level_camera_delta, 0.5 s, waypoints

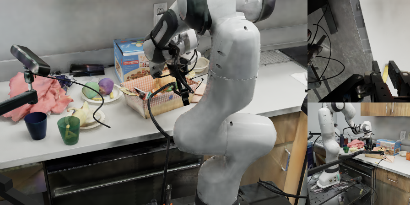R 117 714 1295, 22 98 -2, -8 4 100, 19. Camera 1016, 0 49 87, 100 0 0

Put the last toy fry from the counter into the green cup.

R562535531504507491501
